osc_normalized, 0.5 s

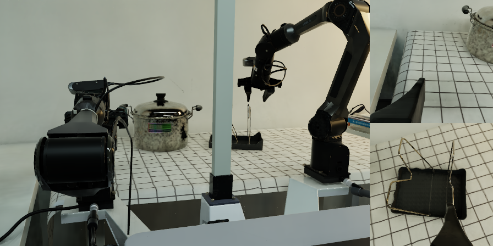R 328 -257 192, 61 -18 -77, -31 -95 -2, 48. L 174 285 154, 94 -7 -34, -5 -100 6, 100. Camera -736 299 326, 95 -26 -19, -27 -96 1

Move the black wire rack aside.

[0.001, 0.007, -0.005, 0.013, -0.001, -0.009, 0.04, 0.000, 0.000, 0.000, 0.000, 0.000, 0.000, -1.00]
